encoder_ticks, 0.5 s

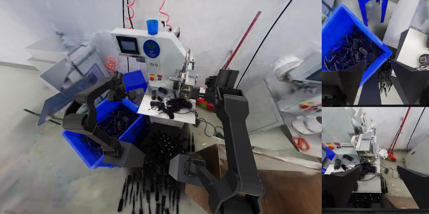R joints 1 70 75 -44 1 1, 356 -227 278, 77 0 -64, 0 -100 0, 86. L joints 10 96 72 -52 0 -9, 348 292 88, 23 5 -97, 32 -95 3, 60. Camera -23 -58 664, 53 11 -84, 20 -98 0
2055,2850,2900,1546,2056,2056,86,2160,3142,2868,1457,2045,1947,60

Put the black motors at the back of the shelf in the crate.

2055,2850,2900,1546,2056,2056,86,1960,3360,3181,1371,2042,1814,61
